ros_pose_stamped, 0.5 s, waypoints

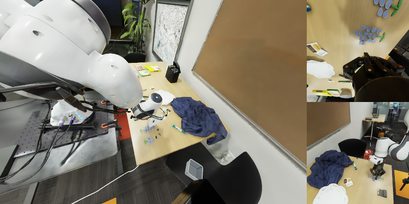R 429 -102 72, -2 25 -97, -99 -16 -2, 3. Camera 250 -507 754, 33 61 -73, 92 -37 10
pose: {position: {x: 0.4287, y: -0.1018, z: 0.0722}, orientation: {x: -0.757, y: 0.641, z: 0.090, w: 0.091}}
gripper: {position: 0.0027}

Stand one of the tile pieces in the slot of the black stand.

pose: {position: {x: 0.4351, y: -0.0955, z: 0.0683}, orientation: {x: -0.751, y: 0.657, z: -0.055, w: -0.046}}
gripper: {position: 0.0477}
